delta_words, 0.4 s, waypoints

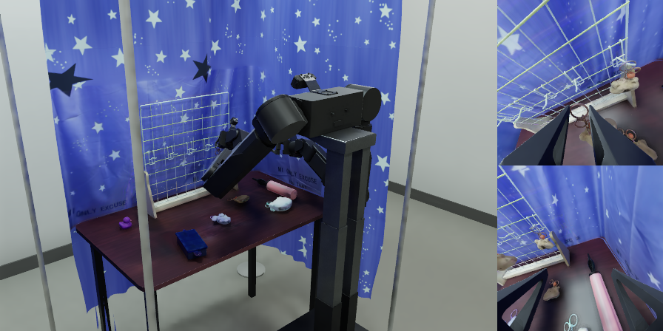R 143 653 1994, -60 35 72, 80 30 52, 99. L -128 610 1936, -59 42 69, 80 45 40, 30. Camera 881, 0 34 94, 100 0 0

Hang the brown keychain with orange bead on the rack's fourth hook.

R right 2 down 2 L left 1 up 4 away 2 tipleft 1 close 2
